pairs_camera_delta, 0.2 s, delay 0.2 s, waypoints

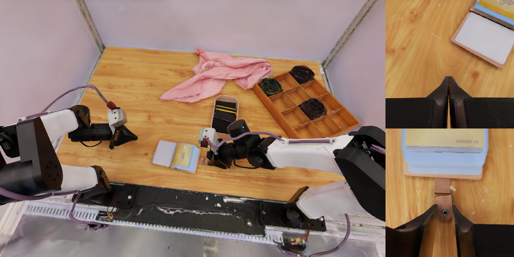R 62 116 732, -74 22 63, 18 -84 51, 20. L -210 30 728, 86 -1 51, 30 82 -48, 0. Camera 714, 0 -50 -86

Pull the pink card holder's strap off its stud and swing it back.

R: position x=-2 y=-1 z=-1 rotation rx=+0.8 ry=-0.3 rz=-0.2 grip=-13 | L: position x=+0 y=+1 z=+0 rotation rx=-0.1 ry=+0.3 rz=+0.7
